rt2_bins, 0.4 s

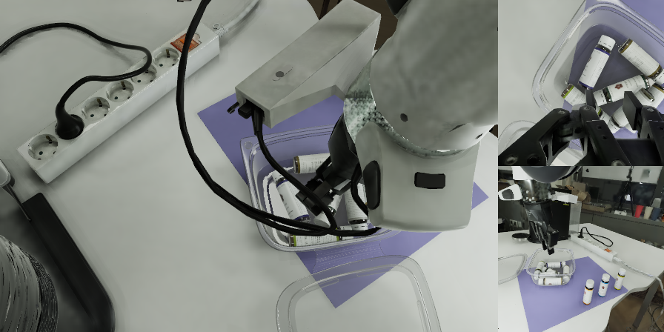R 552 61 101, 3 -21 -98, -100 -7 -1, 34. Camera 756 163 555, -30 -34 -89, -75 66 0

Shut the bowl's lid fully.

0 125 146 136 104 151 176 158
